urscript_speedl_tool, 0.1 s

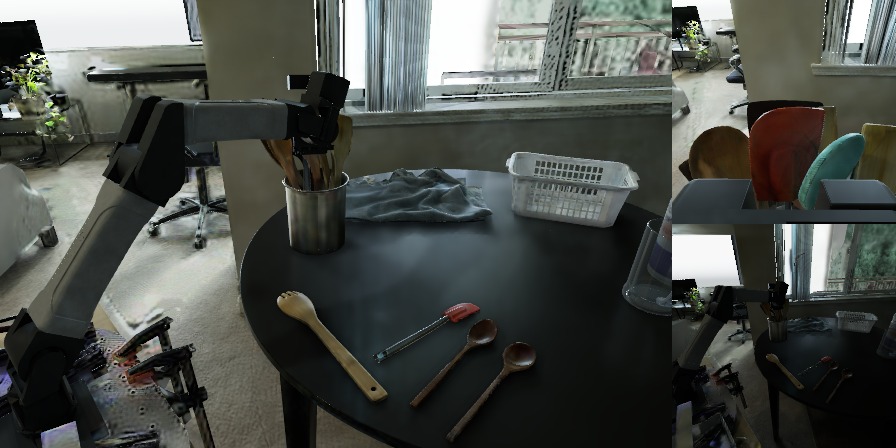R -72 297 939, -24 24 94, 97 5 23, 11. Camera 518, -1 46 89, 100 2 0

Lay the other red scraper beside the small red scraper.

speedl(in_tool([0.155, -0.002, -0.020, 0.00, 0.16, 0.04]), a=5)
rq_move(255)
